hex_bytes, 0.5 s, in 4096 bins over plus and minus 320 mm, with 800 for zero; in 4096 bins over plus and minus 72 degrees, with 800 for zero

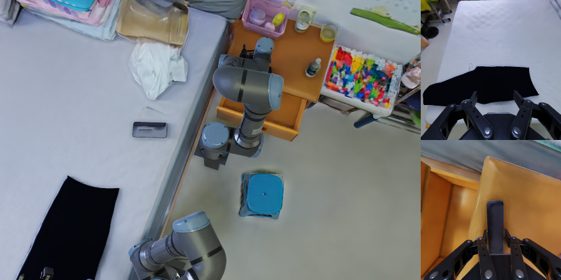R 238 1724 765, 0 100 8, 5 -8 100, 45. L -587 1302 -217, -45 88 16, 34 0 94, 88. Camera 1718, 0 98 22, 100 0 0

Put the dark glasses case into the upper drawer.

8017EE7697F87FC80AFF5800800800800800800000
